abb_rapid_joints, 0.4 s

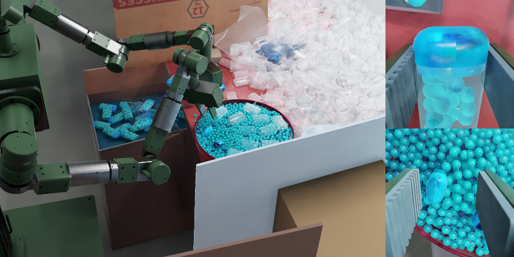R joints 163 -100 -115 -70 22 117 -11, 587 -60 139, 35 10 -93, 69 -70 18, 33. L joints -145 -102 121 -58 -19 111 -55, 638 179 21, 1 0 -100, 35 -94 0, 36. Camera 173 -1547 1461, 17 72 -67, 97 -24 0
T_ROB_R: MoveAbsJ [162.9,-99.8,-115.1,-69.7,22.1,117.4,-11.1], vmax, fine, tool0;
T_ROB_R: g_MoveTo 33.2;
T_ROB_L: MoveAbsJ [-144.7,-102.1,120.9,-58.3,-19.3,110.5,-55.2], vmax, fine, tool0;
T_ROB_L: g_MoveTo 35.9;

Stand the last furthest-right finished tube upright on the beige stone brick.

T_ROB_R: g_MoveTo 32.7;
T_ROB_L: MoveAbsJ [-143.1,-101.1,125.3,-67.5,-17.0,113.4,-60.0], vmax, fine, tool0;
T_ROB_L: g_MoveTo 9.7;
